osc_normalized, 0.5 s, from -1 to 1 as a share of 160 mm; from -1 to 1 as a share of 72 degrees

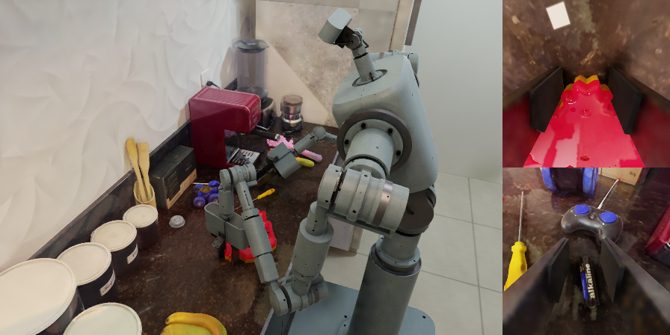R 419 -183 27, 64 53 -56, 64 -76 1, 33. L 360 220 14, 0 1 -100, 96 -29 0, 47. Camera -27 995 948, 31 -77 -56, -93 -37 0

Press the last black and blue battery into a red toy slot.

[0.000, 0.000, -0.043, 0.000, 0.000, 0.000, 0.28, 0.000, 0.000, 0.000, 0.000, 0.000, 0.000, 0.93]
